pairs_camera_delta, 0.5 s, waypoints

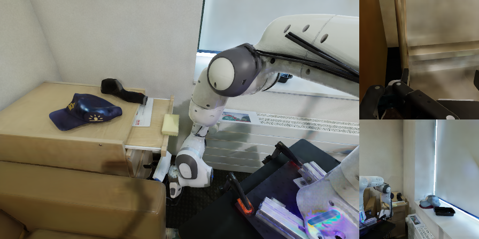R -189 261 826, -92 10 39, 25 -61 75, 89. Camera 477, 7 -76 -64

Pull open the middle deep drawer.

position x=+110 y=-28 z=+29 rotation rx=-0.8 ry=+10.1 rz=-7.9 grip=-1
